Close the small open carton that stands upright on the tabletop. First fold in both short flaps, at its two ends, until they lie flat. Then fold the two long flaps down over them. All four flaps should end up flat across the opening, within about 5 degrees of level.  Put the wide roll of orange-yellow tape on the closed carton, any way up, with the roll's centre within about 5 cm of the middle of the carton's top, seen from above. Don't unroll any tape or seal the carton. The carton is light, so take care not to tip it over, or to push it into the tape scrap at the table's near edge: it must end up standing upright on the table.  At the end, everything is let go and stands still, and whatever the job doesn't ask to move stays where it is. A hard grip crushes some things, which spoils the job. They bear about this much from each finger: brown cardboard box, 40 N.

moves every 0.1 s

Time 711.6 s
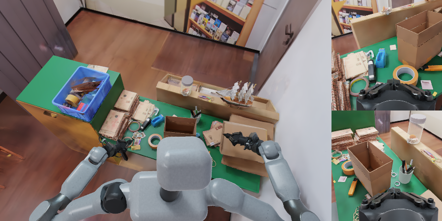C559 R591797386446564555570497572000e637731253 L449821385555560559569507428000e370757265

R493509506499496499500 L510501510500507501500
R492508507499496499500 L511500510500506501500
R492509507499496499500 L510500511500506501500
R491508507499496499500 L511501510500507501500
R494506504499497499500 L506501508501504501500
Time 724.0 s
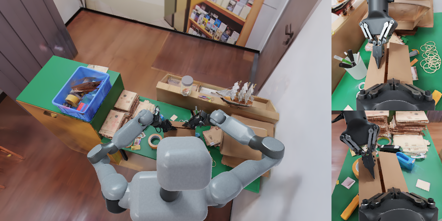C559 R531831417435574519528500596000e631740334 L523830409574567505492516402000e408784341

R500511498 L501512501
R500510498 L501510500
R500507499 L502508500
R501506500 L502507499
R501504501 L501505499
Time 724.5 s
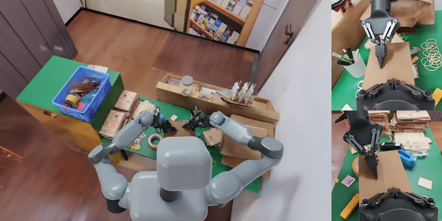C559 R531835416436574518528501596000e631741334 L523834409574567505492516402000e409784340

R501502501 L501503499
R504487501 L498487499
R508473500 L494473499
R506476502 L496477501
R502488504 L499491502
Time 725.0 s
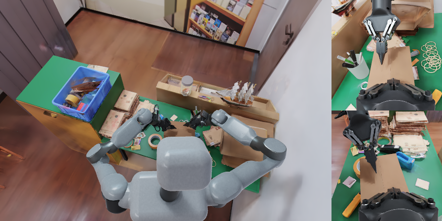C559 R533829416436574519528500596000e632739332 L522828410574567505492516402000e407782341

R500498500 L501501498
L501501498
L501501498
L501501498
L501500498
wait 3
R504498500 L495500500499500502540
R507496500 L488500501499500504540
R508496499 L484499504500499504540
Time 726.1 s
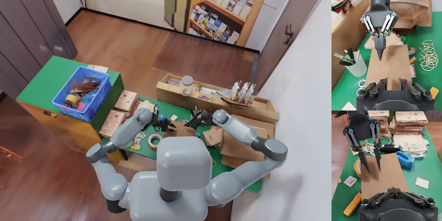C559 R534828416436574518528501596000e633738331 L519828409572569504492514401033e407781342

R508496499 L482499505500499504522
R508496499 L483499503500500505510
R508496499 L484498504500499505500
R508496499 L484499504500499504500
R508496499 L484500503500500504500
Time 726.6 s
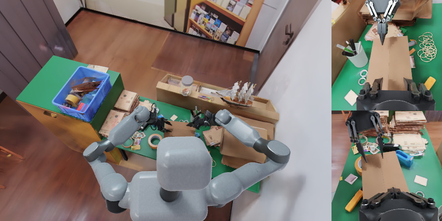C559 R538826415436575518528501596000e635737328 L512828410567574503491512401049e404778342

R508496499 L483499504500500505500
R508496499 L483499504500499505500
R508496499 L483499504500499504500
R508496499 L483500503500499504500
R508496499 L483499504500499505500
